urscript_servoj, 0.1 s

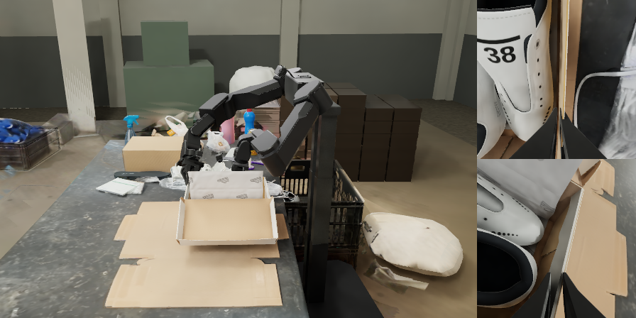R joints -74 -11 99 -40 -43 35 5, 512 241 128, 10 75 -65, 91 19 36, 12. L joints 55 -48 -89 132 68 79 -65, 314 205 112, 20 0 -98, -9 -100 -1, 2. Camera 484 1844 811, -10 -93 -34, -99 11 0
servoj([-1.2884, -0.1886, 1.7318, -0.7026, -0.7474, 0.6137, 0.0917]) # right
rq_move(224) # right
servoj([0.9561, -0.8419, -1.5485, 2.2965, 1.1888, 1.3815, -1.1419]) # left
rq_move(249) # left

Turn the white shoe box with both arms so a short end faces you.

servoj([-1.2833, -0.1916, 1.7467, -0.6921, -0.7344, 0.6188, 0.0884]) # right
rq_move(233) # right
servoj([0.9568, -0.8285, -1.5414, 2.3060, 1.1913, 1.3772, -1.1438]) # left
rq_move(255) # left
